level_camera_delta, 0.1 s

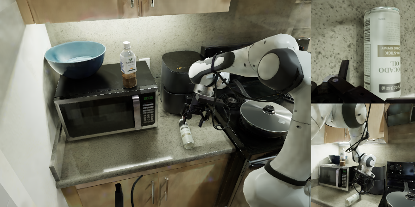R 186 727 800, -25 89 -39, -95 -31 -9, 88. Camera 770, 0 59 81, 100 0 0

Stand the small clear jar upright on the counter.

R499500503500499500501
